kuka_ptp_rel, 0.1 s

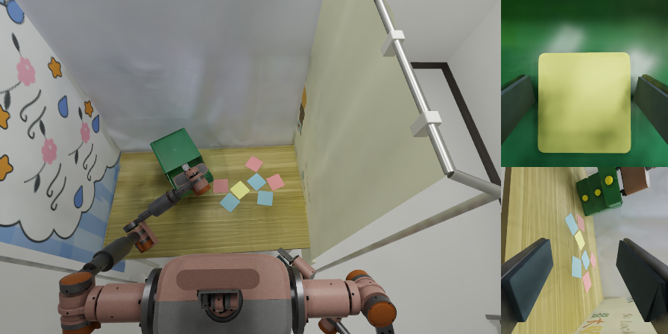R joints 35 -74 65 117 -50 14 143, 169 -200 180, 72 63 -28, 43 -8 90, 47. L joints -121 -93 146 -94 1 113 -84, 535 203 173, 35 22 -91, 51 -86 0, 77. Camera -8 -49 1373, 44 -3 -90, -2 -100 2

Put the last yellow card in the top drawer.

R: GRIP(47.1)
L: PTP_REL {A1 -1.41, A2 -0.59, A3 -0.49, A4 -0.87, A5 -0.47, A6 1.91, A7 0.56}
L: GRIP(78.0)
